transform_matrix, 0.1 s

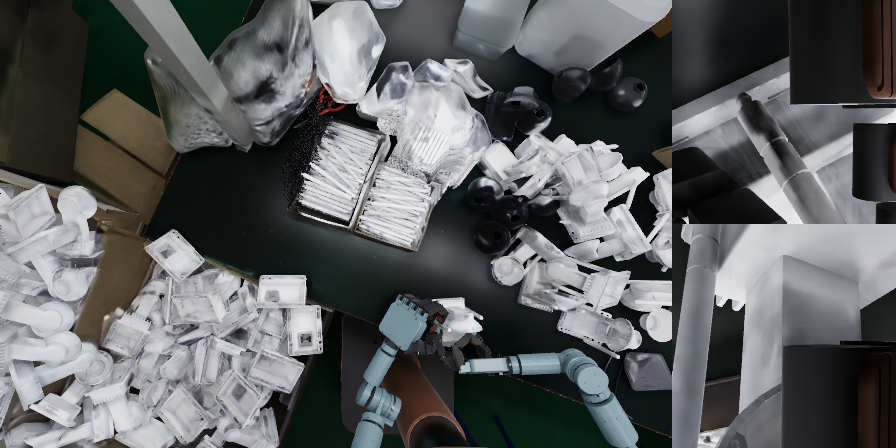R 268 -78 41, 86 9 -51, -1 -98 -19, 68, tips -73 -65 114, -93 -150 119, -65 -153 116, -14 -81 61, 5 -92 53. L 303 -22 81, -27 -77 -58, 96 -22 -15, 5, tips -67 87 93, -68 106 103, -42 103 94, -12 82 61, 8 92 54. Camera 499 264 1082, 7 0 -100, 1 -100 0
right matrix: 0.514 -0.009 0.858 0.268 -0.165 -0.982 0.088 -0.078 0.842 -0.187 -0.506 0.041; gripper: 0.068; thumb: -0.073 -0.065 0.114; index: -0.093 -0.150 0.119; middle: -0.065 -0.153 0.116; ring: -0.014 -0.081 0.061; little: 0.005 -0.092 0.053
left matrix: 0.015 0.963 -0.268 0.303 0.602 -0.222 -0.767 -0.022 -0.799 -0.150 -0.583 0.081; gripper: 0.005; thumb: -0.067 0.087 0.093; index: -0.068 0.106 0.103; middle: -0.042 0.103 0.094; ring: -0.012 0.082 0.061; little: 0.008 0.092 0.054

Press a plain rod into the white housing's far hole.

right gripper: 0.066; ring: -0.014 -0.081 0.062
left matrix: 0.015 0.965 -0.264 0.303 0.597 -0.220 -0.771 -0.023 -0.802 -0.146 -0.579 0.081; gripper: 0.004; thumb: -0.068 0.086 0.094
